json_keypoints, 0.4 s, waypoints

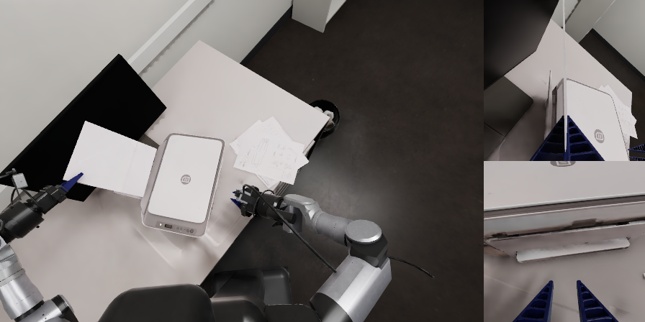R 374 -52 105, 38 82 -43, 91 -42 0, 26. L 464 429 378, 78 -49 -39, -24 -81 54, 2. Camera 204 -193 1062, 32 9 -95, -10 -99 -12
{"right": {"points": [328.2, -150.4, 157.1, 352.8, -42.5, 105.3, 394.8, -62.1, 105.2]}, "left": {"points": [370.7, 487.8, 424.6, 461.4, 419.9, 383.5, 466.7, 437.7, 371.6]}}

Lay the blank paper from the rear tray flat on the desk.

{"right": {"points": [328.2, -150.4, 157.1, 353.2, -42.8, 105.2, 394.5, -62.0, 105.2]}, "left": {"points": [258.9, 527.6, 327.4, 367.2, 475.0, 324.0, 368.5, 482.9, 305.6]}}
